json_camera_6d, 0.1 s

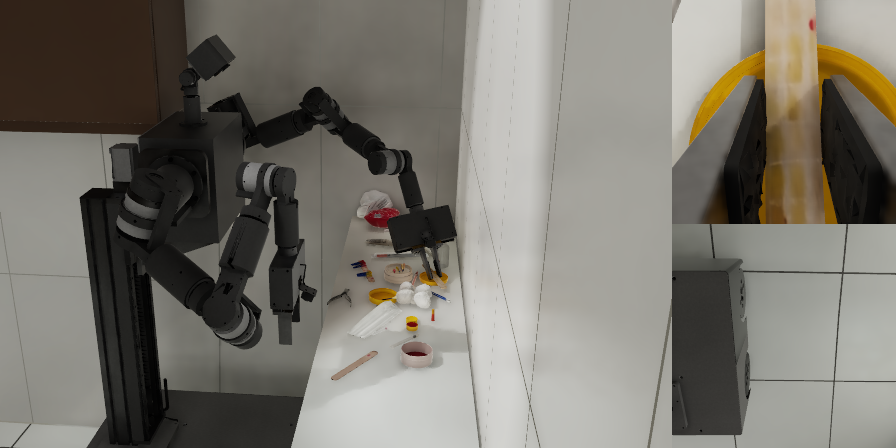R -92 204 1543, 1 94 34, -11 34 -93, 86. L 245 123 1932, 24 95 -19, -96 22 -15, 16. Camera 800, 0 -94 -34
{"right": {"position": [-0.092, 0.204, 1.543], "rotation": [0.994, 0.031, -0.106, -0.110, 0.340, -0.934], "gripper": 0.086}, "left": {"position": [0.245, 0.123, 1.932], "rotation": [0.104, -0.225, -0.969, -0.964, 0.216, -0.154], "gripper": 0.016}}

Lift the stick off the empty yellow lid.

{"right": {"position": [-0.092, 0.204, 1.543], "rotation": [0.994, 0.029, -0.106, -0.110, 0.340, -0.934], "gripper": 0.086}, "left": {"position": [0.245, 0.121, 1.931], "rotation": [0.104, -0.225, -0.969, -0.964, 0.217, -0.154], "gripper": 0.010}}
